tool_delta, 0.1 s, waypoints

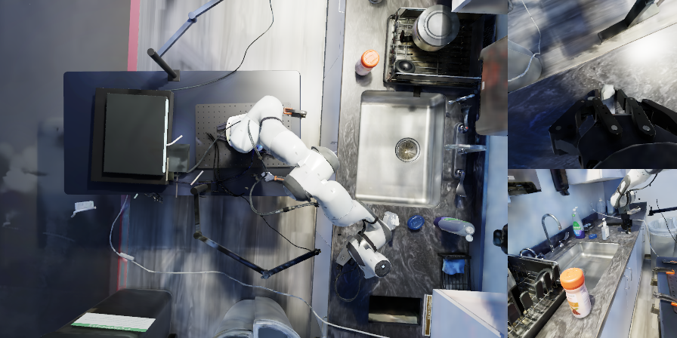R 362 1999 -336, -18 98 9, 43 0 90, 39. Camera 2157, -4 100 1, 100 4 0

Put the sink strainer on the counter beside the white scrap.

R519523451500500499499
